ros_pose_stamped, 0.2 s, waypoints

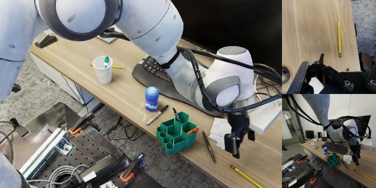R 592 -339 119, 1 -38 -92, -100 2 -2, 86. Camera 71 -407 817, 48 49 -73, 70 -71 -1
pose: {position: {x: 0.5924, y: -0.3389, z: 0.1194}, orientation: {x: 0.684, y: -0.703, z: 0.142, w: 0.135}}
gripper: {position: 0.0864}

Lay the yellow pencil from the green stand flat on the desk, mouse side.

pose: {position: {x: 0.5855, y: -0.3352, z: 0.1193}, orientation: {x: 0.689, y: -0.697, z: 0.139, w: 0.145}}
gripper: {position: 0.0879}
